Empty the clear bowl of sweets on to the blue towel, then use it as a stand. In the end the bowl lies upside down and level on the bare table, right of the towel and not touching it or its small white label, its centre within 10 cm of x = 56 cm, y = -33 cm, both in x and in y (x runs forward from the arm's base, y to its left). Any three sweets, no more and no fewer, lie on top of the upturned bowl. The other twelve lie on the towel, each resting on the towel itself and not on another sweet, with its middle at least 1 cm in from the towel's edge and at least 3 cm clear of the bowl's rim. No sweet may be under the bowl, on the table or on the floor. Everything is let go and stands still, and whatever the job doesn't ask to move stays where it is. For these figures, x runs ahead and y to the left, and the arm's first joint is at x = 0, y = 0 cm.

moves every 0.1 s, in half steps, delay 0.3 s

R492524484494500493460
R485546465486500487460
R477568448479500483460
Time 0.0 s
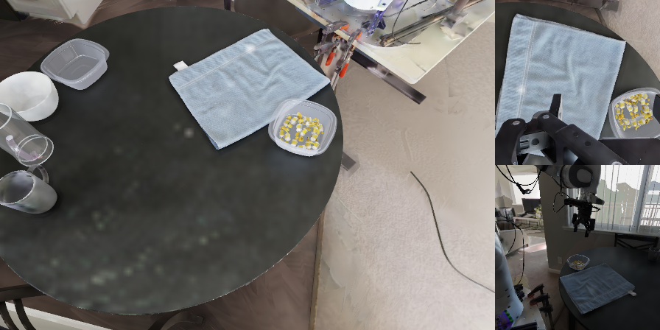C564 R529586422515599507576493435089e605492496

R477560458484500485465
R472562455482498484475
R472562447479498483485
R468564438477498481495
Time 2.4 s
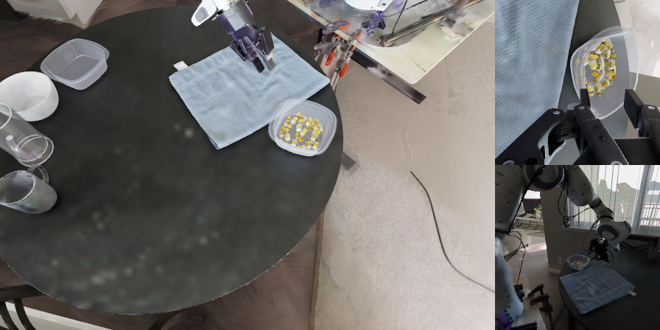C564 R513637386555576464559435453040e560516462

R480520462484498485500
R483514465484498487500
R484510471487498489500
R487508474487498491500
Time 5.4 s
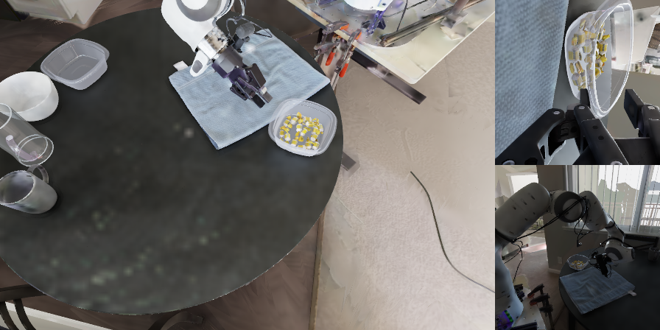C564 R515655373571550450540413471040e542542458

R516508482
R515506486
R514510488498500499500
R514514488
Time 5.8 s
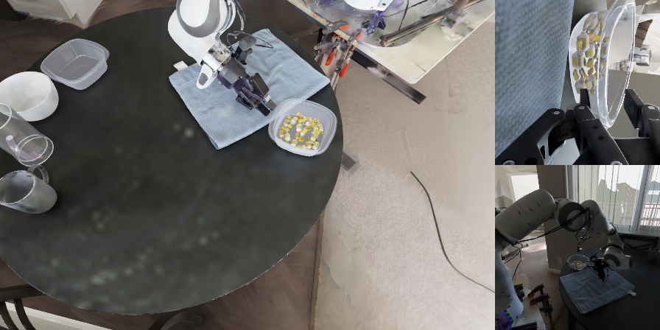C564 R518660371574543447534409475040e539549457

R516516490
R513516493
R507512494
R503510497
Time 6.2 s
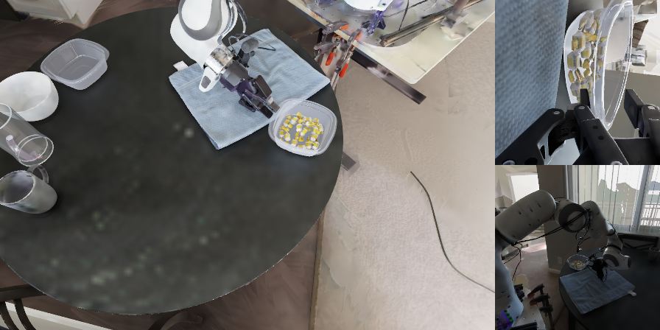C564 R520660369574541447533409476040e539549457

R501510498
R501510498
R501510498
R501510498
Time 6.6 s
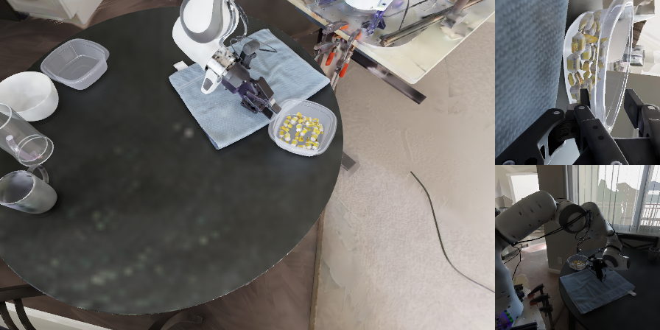C564 R521661369575540447532408477040e539550457

R501508498
R501508498
R501506498
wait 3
R499500504
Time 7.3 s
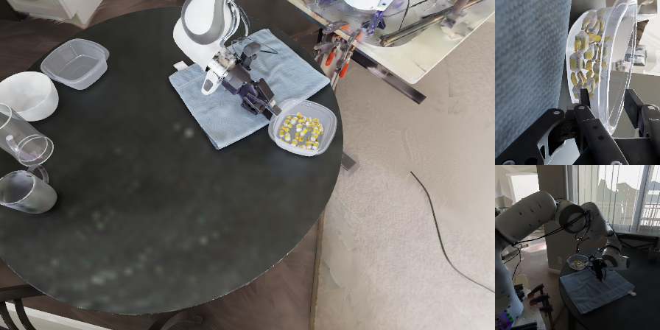C564 R521662368574541447533409476040e539550456

R499500504
R501498504
R501498504
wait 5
R500496502500500498460
R500496502500500498460
R500496502500500498464
R500494502500500498474
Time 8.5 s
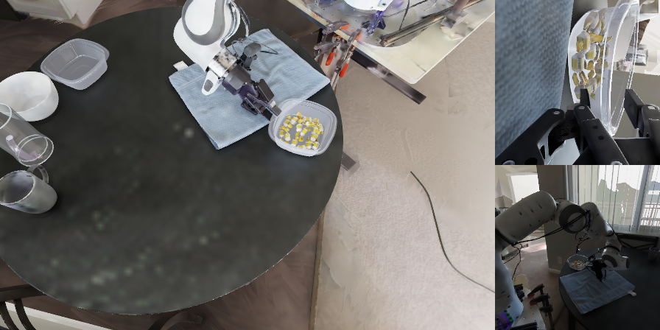C564 R521662368574541447533409476039e539550456

R500494502500500498484
R500496502500500500488
R501470504500500500488
R501444504500500500488
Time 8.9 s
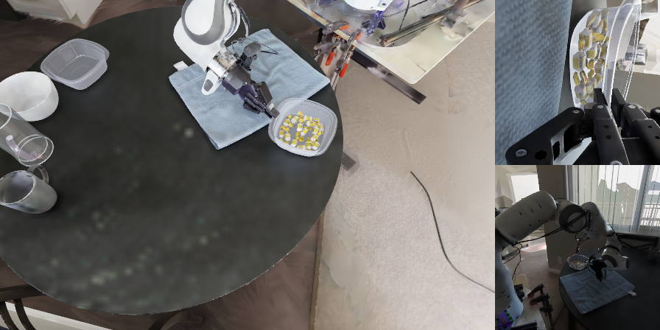C564 R521662368574541446533409476012e539550456

R501408504
R501382504
R503368520
R505366536503500495491
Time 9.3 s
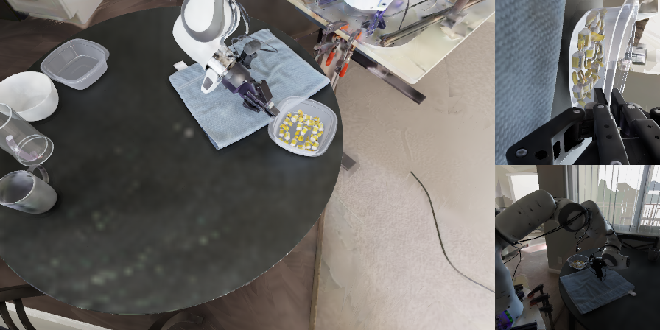C564 R521659368574541446534409477011e540547457

R507404535505500495494
R509442529505500495495
R513474519505500495495
R513490511505498495495
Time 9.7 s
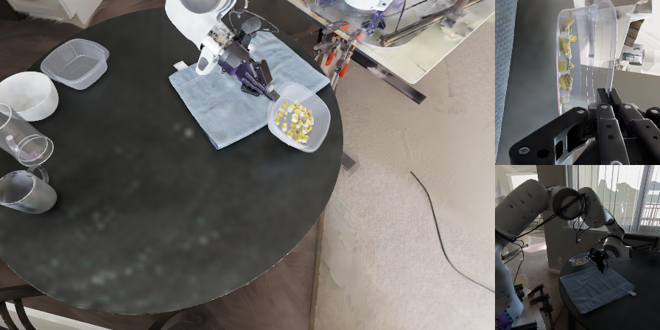C564 R520642369573541446535409478006e543537460

R512494507505498495495
R507492504
R503490503
R502492501
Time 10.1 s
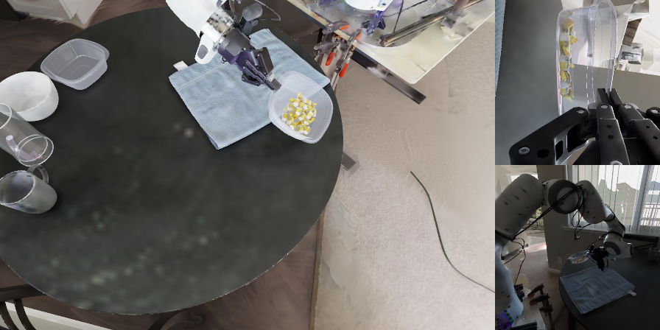C564 R520638372573541446534409477006e545532462

R500494502
hold
hold
hold
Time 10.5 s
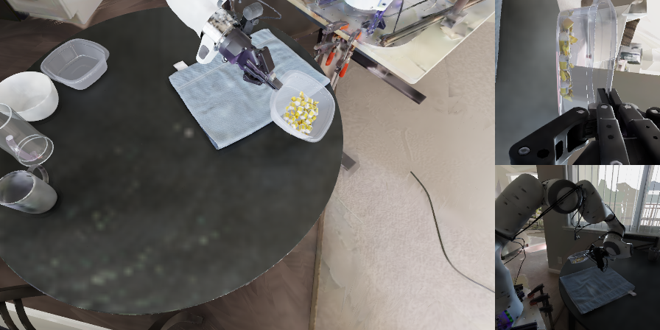C564 R521637372574540446533408476006e545532462

hold
hold
hold
hold
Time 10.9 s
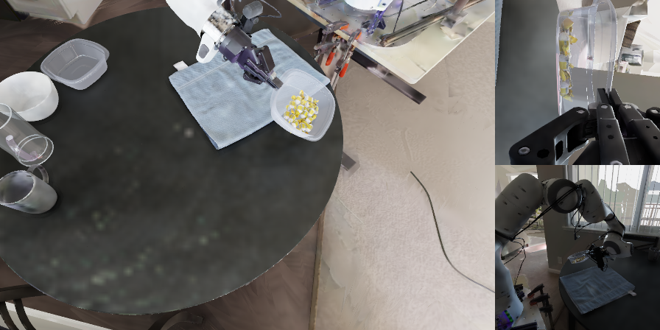C564 R521637372574541447533409476006e545532462

R472494511501502504495
R448488523504504507495
R426480535507504511495
R416476542510506514495
R417472548513506517495
R422470551516506521495
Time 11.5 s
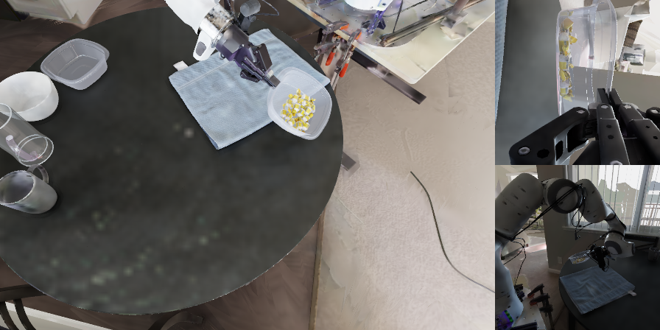C564 R518636374573542447534409475006e545531463

R434468556520506524495
R443468562524508529495
R466470568527510534495
R488472575530512538495
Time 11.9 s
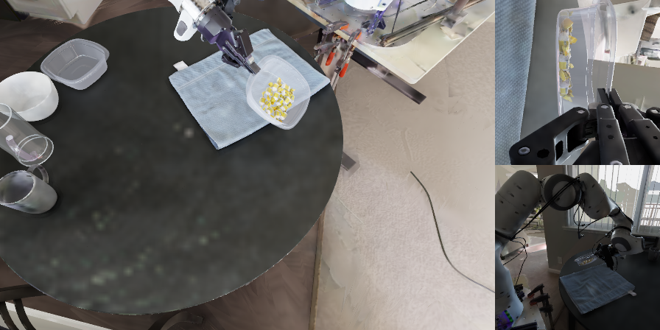C564 R506632382568551447540414468006e545528467

R524478579531512540495
R549482579531512540495
R570488575533514539495
R583492574533514539495
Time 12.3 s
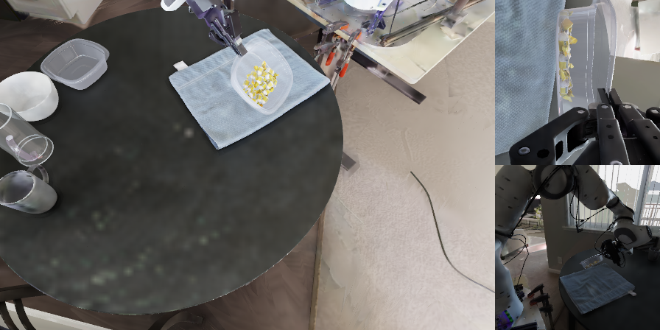C564 R498627392558566452550425457006e551520470

R585492569535514541495
R584490565535514543495
R565482554536510545495
R548476544536506545495
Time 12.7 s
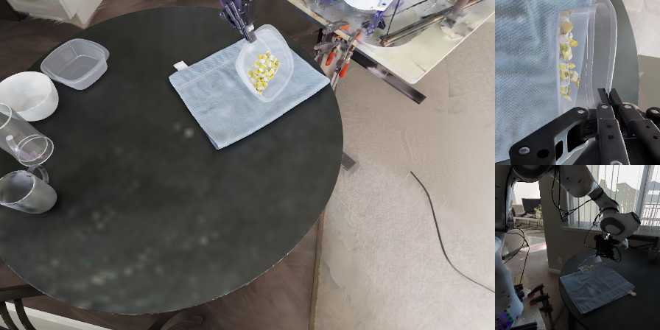C564 R505625401543582462559443443006e567507473

R516476523532498544495
R491478504530492544495
R458486490526488539495
R433492480523484535495
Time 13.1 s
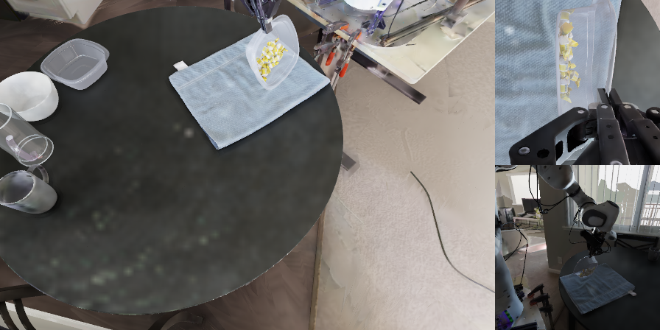C564 R514624409525595480566468432006e582498478

R415498474516484529495
R399500466512484524495
R391508459509488520495
R386512456511490518495
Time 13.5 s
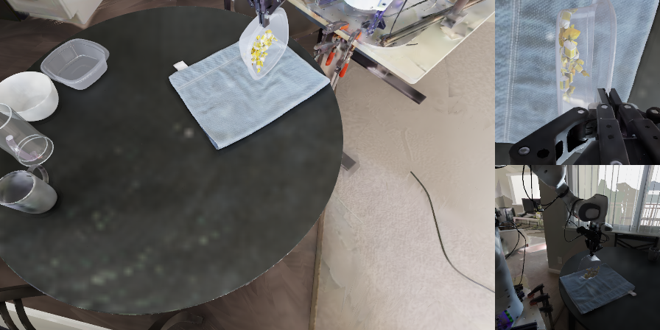C564 R511621410507600497574492434006e586497479

R385516454510494516495
R387516452510496514495
R389516454510496514495
R391514453510496514495
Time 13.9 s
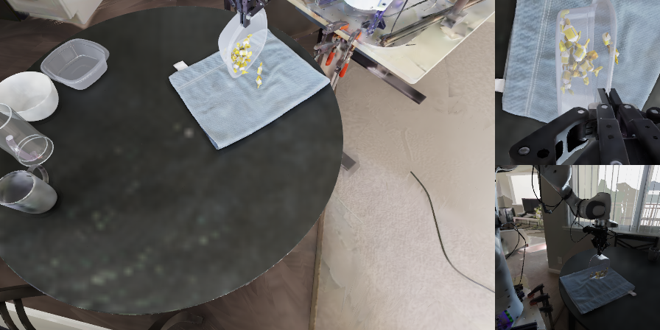C564 R497619408497600503578504438006e581499474

R397512452515498517495
R401510449520498522495
R420496460523498525495
R437482472526500529495
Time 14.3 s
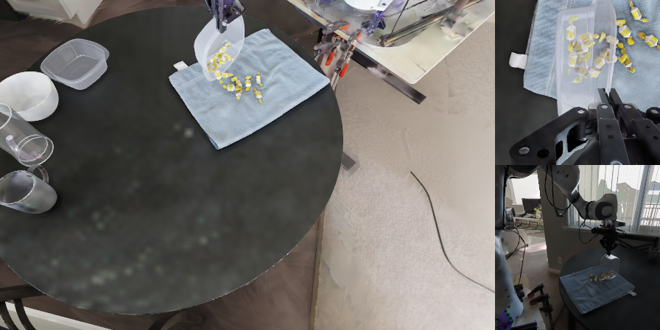C564 R482620404490599507578512439006e574504468

R468468504522504523495
R491458531517508516495
R511454553511512510495
R523448568505512505495
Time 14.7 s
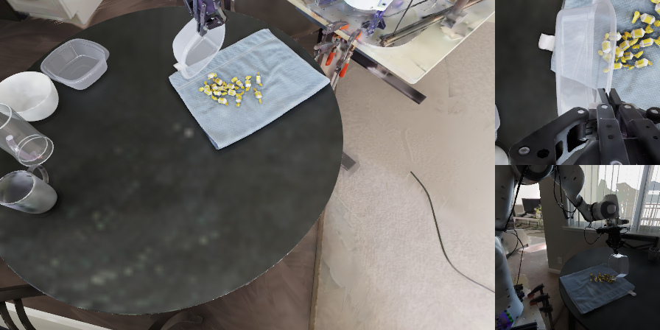C564 R472619401479597515576526440006e570509463

R530462552503508503495
R531476533
R528492514
R523502502
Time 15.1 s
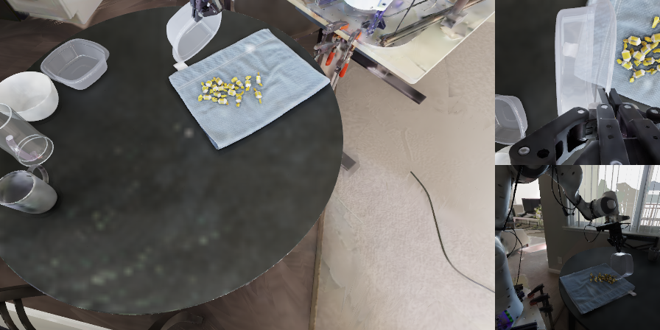C564 R470613408473594523569535437006e573507464

R518506499
R516504498
R512502497
R508498498
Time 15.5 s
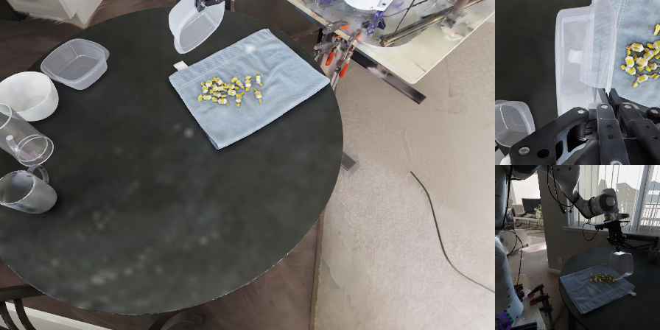C564 R472610411473593524568536436006e575504467

R502496500
hold
hold
hold
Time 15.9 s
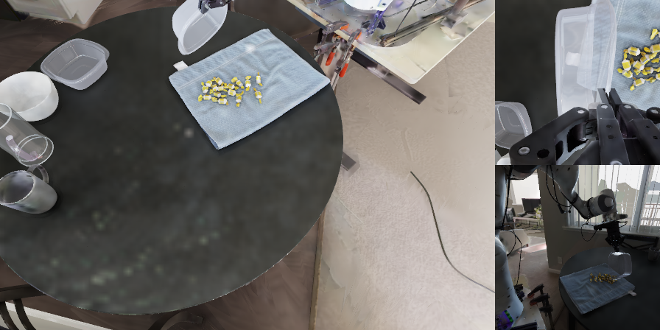C564 R474611411473593525568536437006e576504466

R497502497
R499502496
R499502496
R499502496
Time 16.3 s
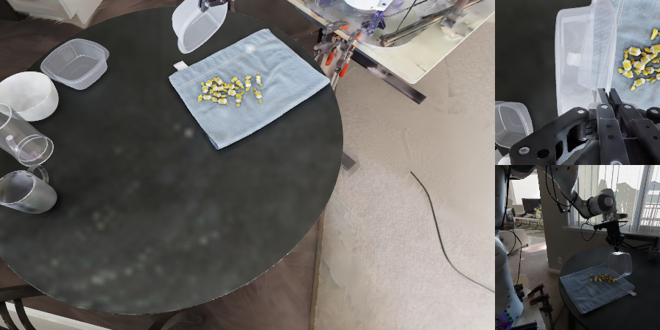C564 R474610411473593524568536437006e577504467

R497502497
R497502497
R492524518509496510495
R485544539516492521495
R487548540516494521495
R489558548516494523495
R485560553517494527495
R484550543514494523495
R485556547517494525495
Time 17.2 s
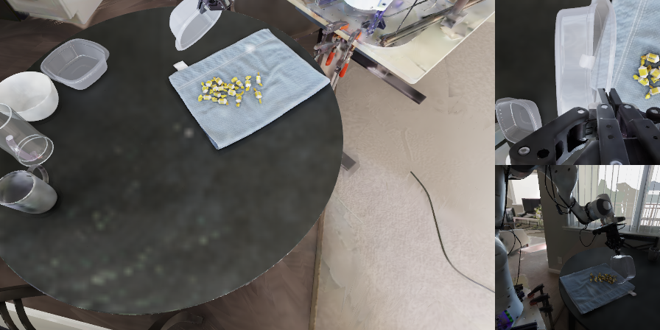C564 R472615416464588530567547443006e577504466

R480558552519494528495
R482548544515496525495
R481556546517494527495
R478558551518494531495
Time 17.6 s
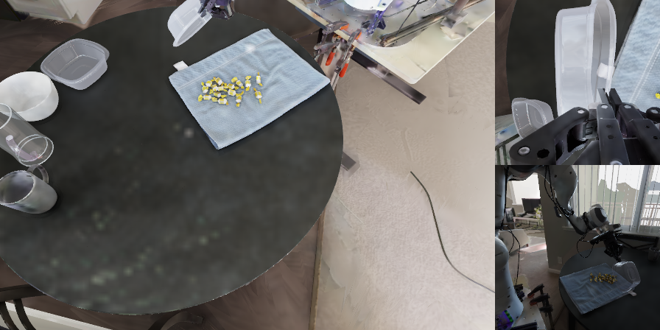C564 R470622424451580536563560451006e577505465

R478548543515496525495
R477554547517496527495
R473556550520494530495
R473546542517494527495
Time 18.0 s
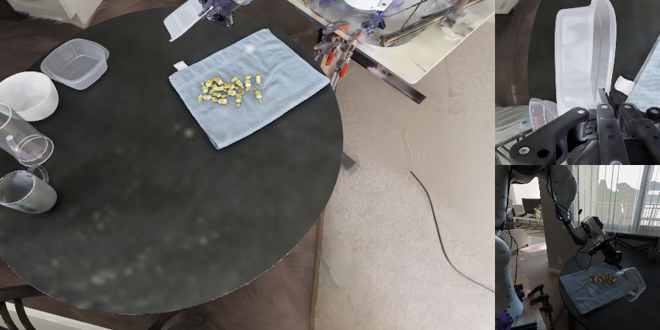C564 R468630432439568540555573460006e576507461

R473550548519494528495
R470550553521494534495
R470538545520496530495
R469542551521496534495
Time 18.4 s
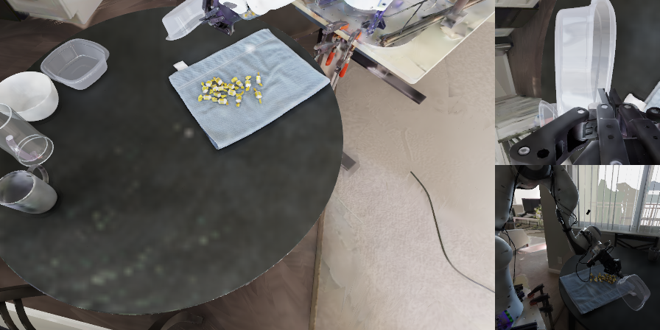C564 R467638439430557542548582468006e574511454

R469542547523496535495
R468534543521494534495
R468538529515496525495
R466536513509498518495
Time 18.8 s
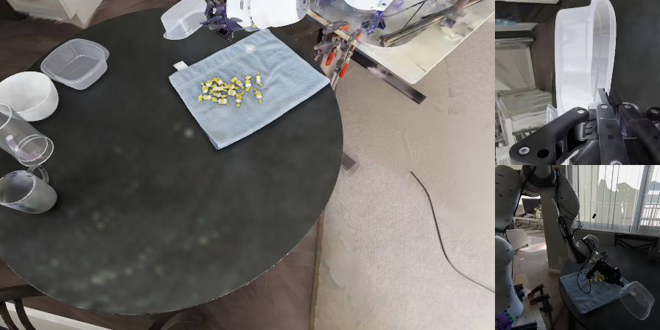C564 R465646447422545544539589478006e572518447

R461530501505500513495
R460524498505500511495
R462520497502500510495
R467520500502500510495
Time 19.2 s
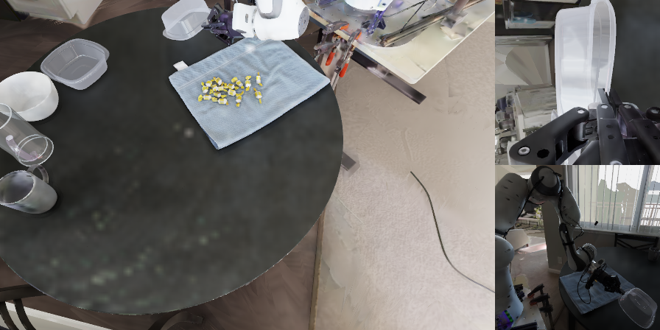C564 R465653453418536545532593484006e571526440

R469520501502500508495
R469520501502502508495
R469520501502502508495
R469518501502502508495
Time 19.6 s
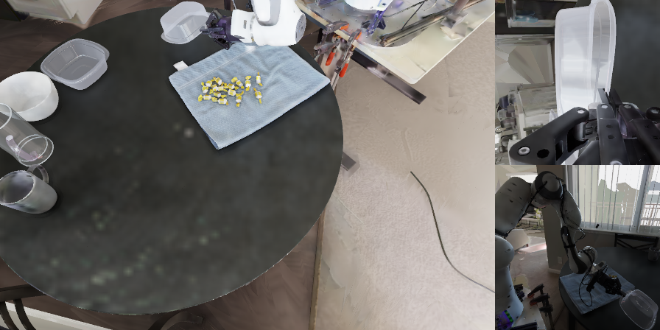C564 R463657452417534545530594485006e569530438

R472514503501502506495
R476510502501502506495
R476506502500502506495
R478506501500502506495
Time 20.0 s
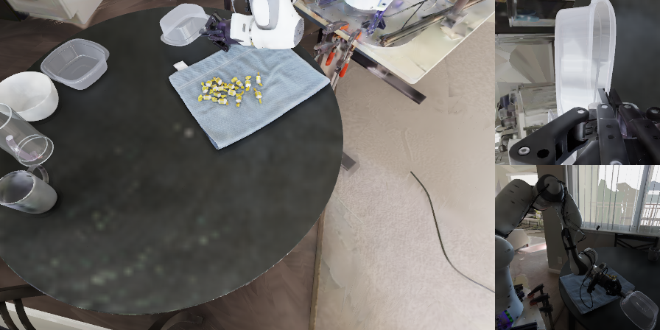C564 R462658452417533545530594485006e569532437

R478504501
R482504501
R487504499
R493504498
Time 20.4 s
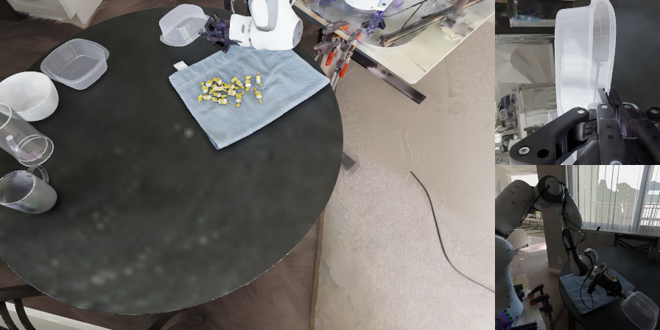C564 R461659453417533545529595485006e568534436

hold
hold
R504498499
R502496501
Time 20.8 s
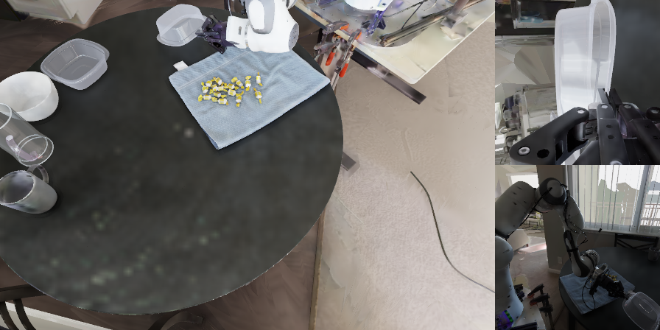C564 R459660453416531545527595485006e566535436

R502496501
R502496501
R502496501
R502496501
R502496501
R502496501
R502500501500500498514
R502502501499500496512
R504512501496500491511
R504524501492500485500
